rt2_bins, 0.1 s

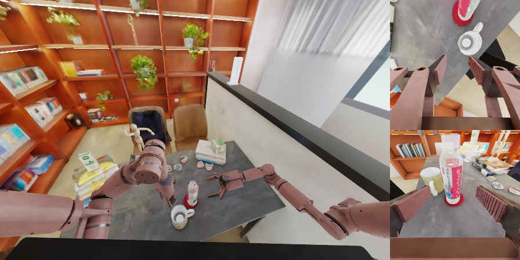R 407 -73 132, -9 90 -43, 100 10 -1, 81. L 308 113 203, 0 0 -100, -63 -78 0, 43. Base. Camera 60 4 789, 80 -1 -61, 1 -100 3

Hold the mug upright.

1 128 128 128 128 128 128 0 128 128 128 128 128 128 116 128 128 128
